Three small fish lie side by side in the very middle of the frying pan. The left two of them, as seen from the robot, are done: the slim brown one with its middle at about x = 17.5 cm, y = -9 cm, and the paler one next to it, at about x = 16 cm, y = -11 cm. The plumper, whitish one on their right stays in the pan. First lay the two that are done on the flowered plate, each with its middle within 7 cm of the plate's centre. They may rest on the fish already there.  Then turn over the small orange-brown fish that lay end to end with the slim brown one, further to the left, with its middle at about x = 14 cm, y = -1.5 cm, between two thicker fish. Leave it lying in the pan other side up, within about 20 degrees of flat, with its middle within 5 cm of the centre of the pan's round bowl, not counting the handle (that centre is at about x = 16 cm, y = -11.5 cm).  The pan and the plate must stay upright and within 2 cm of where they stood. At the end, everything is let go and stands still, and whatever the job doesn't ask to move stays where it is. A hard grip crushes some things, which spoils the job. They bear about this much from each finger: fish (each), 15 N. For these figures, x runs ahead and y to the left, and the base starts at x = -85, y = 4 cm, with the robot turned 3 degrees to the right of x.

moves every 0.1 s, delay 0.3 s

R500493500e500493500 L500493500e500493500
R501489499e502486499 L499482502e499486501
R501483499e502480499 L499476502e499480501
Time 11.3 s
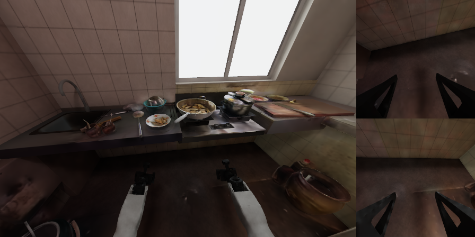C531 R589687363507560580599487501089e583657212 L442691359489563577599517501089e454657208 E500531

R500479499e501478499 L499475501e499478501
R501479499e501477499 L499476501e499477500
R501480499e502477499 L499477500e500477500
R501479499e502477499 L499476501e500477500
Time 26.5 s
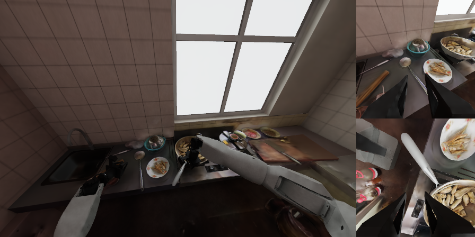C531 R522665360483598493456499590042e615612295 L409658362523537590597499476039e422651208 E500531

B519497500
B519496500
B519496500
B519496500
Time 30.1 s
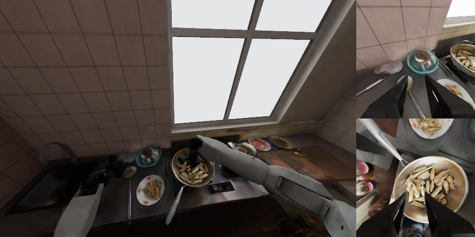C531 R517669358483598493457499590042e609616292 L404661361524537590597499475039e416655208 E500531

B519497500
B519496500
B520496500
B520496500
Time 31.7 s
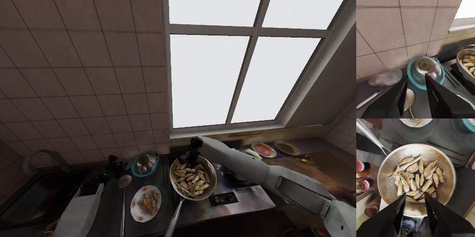C530 R519662358483598493458499591042e610609291 L405654363525537589596499473039e416647209 E500531

B519497500
B519497500
B514497500
B509498500
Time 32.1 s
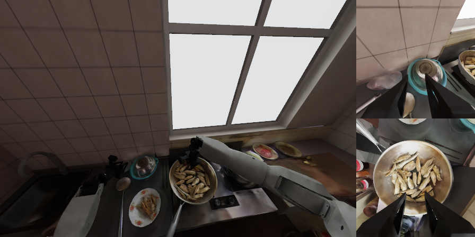C531 R520664356483598493457499590042e611610289 L407656360524537590597499474039e418649206 E500531

B505498500
hold
hold
hold
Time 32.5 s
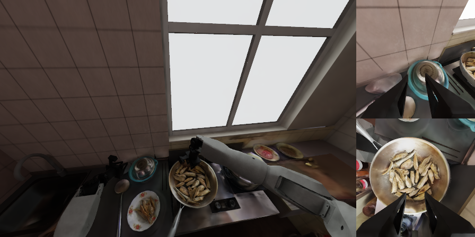C531 R519668357483598493456499590042e611615291 L405660360523537590597499475039e418654206 E500531

hold
R501513499501499498489
R503528497502498497489
R504538495502498496494
R502525494
R501523496501498498500
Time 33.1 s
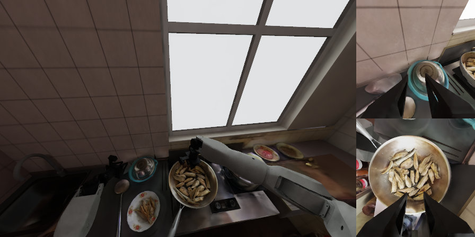C530 R521665359485599493456499590033e612610293 L407655363523537590597499475039e420648209 E500531

R502526500502497497500
R504534498502497496500e495505498
R502524495
R502523496501499498500
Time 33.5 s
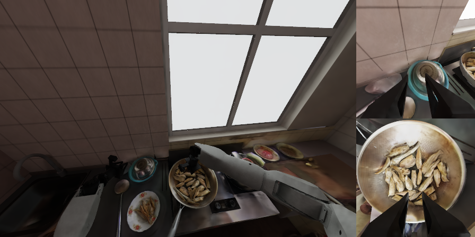C530 R522678358489599495453499588030e611614291 L407655363523537590597499475039e420648209 E500531

R502525500502499498500
R502527499502498497500
R501523494500498497500
R499518496
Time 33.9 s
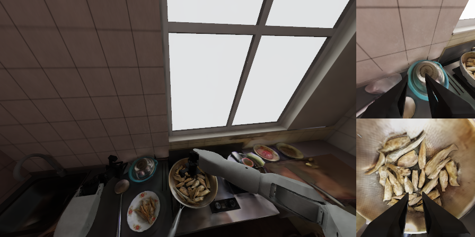C530 R524689357492600497451499587030e610616290 L407655363523537590597499475039e420648209 E500531

R499514501
R499512502
R499509501
R499508499
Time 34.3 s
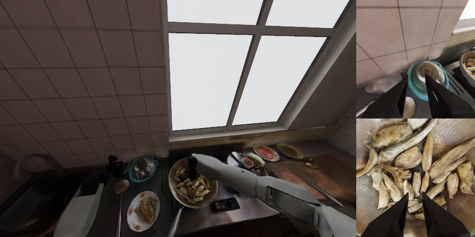C530 R524698355495600497449501586030e607618289 L407655363523537590597499475039e420648209 E500531

R499508498
R499507500
R500507500
R499507500
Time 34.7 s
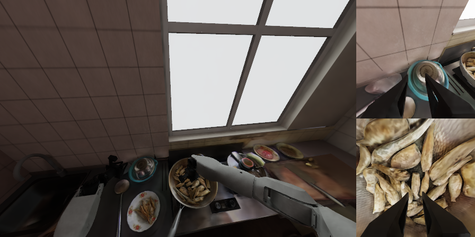C530 R524702356495600497449500586030e606620289 L407655363523537590597499475039e420648209 E500531

R500504500
R500501499
hold
hold
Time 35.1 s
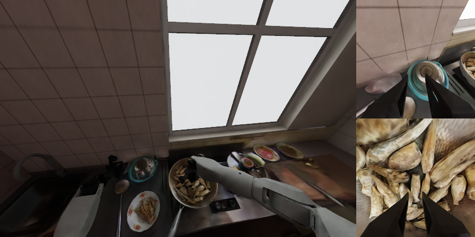C530 R524705356495600497449500586030e605621288 L407655363523537590597499475039e420648209 E500531

hold
R498507500501499500500
R496514499501498501500
R495517497
R497517496
R498512499
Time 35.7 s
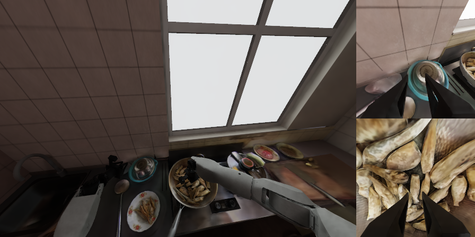C530 R524706356495600498449499586030e604621288 L407655363523537590597499475039e420648209 E500531

R499509500
R499505500
R499503500
R499501499500500500495
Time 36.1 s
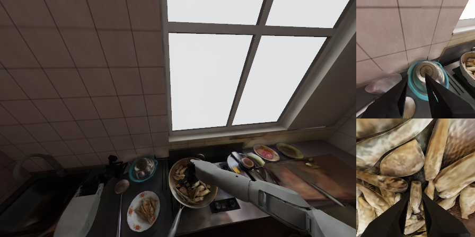C530 R523713355495600497448499585030e602623287 L407655363523537590597499475039e420648209 E500531

R499500499500500500495
R499500500501500500495
R499500501501500500495
R499500500501500500495
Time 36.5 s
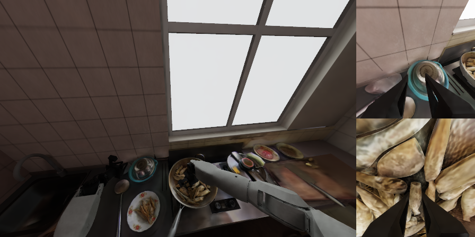C530 R523714355495600497448499585027e601624287 L407655363523537590597499475039e420648209 E500531

R498500501501500500495
R498500501501500500495
R499500501501500500495
R499500501501500500495
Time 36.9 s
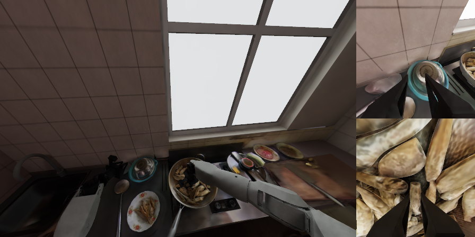C530 R523714355495600497448500585022e601624287 L407655363523537590597499475039e420648209 E500531

R499500501501500500495
R499500501501500500495
R500494501501500500508
R500488501
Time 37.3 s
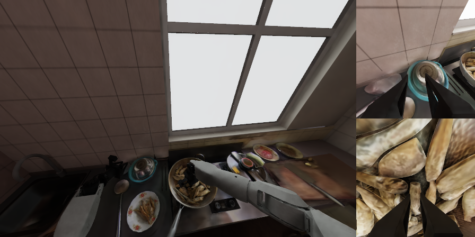C530 R523714355495600497448500585020e601624287 L407655363523537590597499475039e420648209 E500531

R496475499
R491462495
R483453494499501500500
R476449492
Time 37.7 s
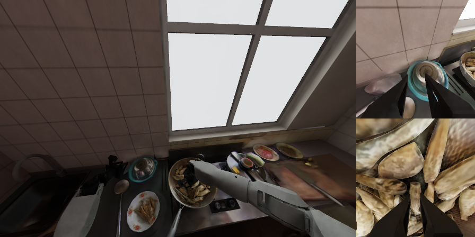C530 R521712354494600499447498585020e601623287 L407655363523537590597499475039e420648209 E500531

R466453488
R461458484500501500500
R460468483
R463476484
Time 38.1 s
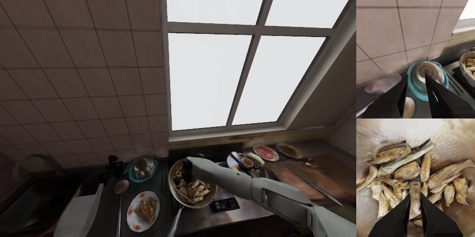C530 R514697351495600498449499586020e602620289 L407655363523537590597499475039e420648209 E500531

R468481485
R469484485
R467485484
R465486484
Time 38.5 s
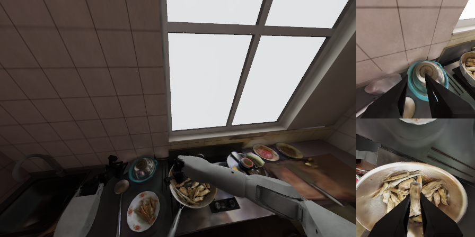C530 R499687344495600499450498586020e596619293 L407655363523537590597499475039e420648209 E500531

R464488483499500501500
R465491483
R467493483
R467497482
